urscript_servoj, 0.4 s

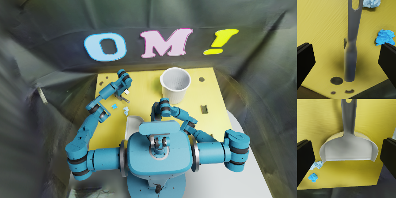R joints 144 -114 36 97 46 -121 5, 326 15 179, 3 26 -96, -99 10 0, 69. L joints -145 -91 146 -74 -37 108 81, 595 232 152, 10 9 -99, -70 71 0, 68. Camera -198 39 1359, 51 -1 -86, -5 -100 -2
servoj([2.5134, -1.9962, 0.6276, 1.6863, 0.8062, -2.1196, 0.0919]) # right
rq_move(12) # right
servoj([-2.5277, -1.5894, 2.5548, -1.2932, -0.6383, 1.8804, 1.4157]) # left
rq_move(15) # left

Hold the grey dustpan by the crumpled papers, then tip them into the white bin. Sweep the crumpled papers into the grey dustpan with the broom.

servoj([2.4297, -1.8963, 0.4651, 1.6433, 0.7683, -1.9094, 0.0603]) # right
rq_move(77) # right
servoj([-2.4976, -1.5723, 2.4728, -1.1460, -0.7235, 1.7783, 1.5591]) # left
rq_move(90) # left
